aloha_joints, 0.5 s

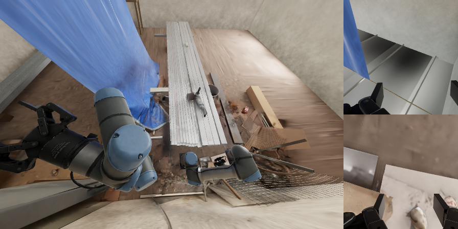R joints -176 -142 -108 174 -113 72, 0 -667 161, 42 -21 -89, 33 -87 36, 66. L joints -154 -97 0 64 136 -36, 4 348 1358, 39 84 39, -87 47 -15, 87. Camera -118 -8 1564, 51 -6 -86, -5 -100 4
[-2.692, -1.698, -0.003, 1.116, 2.372, -0.626, 1.00, -3.078, -2.477, -1.885, 3.041, -1.981, 1.254, 0.76]

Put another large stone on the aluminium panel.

[-3.021, -1.873, 0.464, 1.323, 2.124, -0.880, 1.00, -3.112, -2.441, -2.149, 3.230, -2.018, 0.735, 0.76]
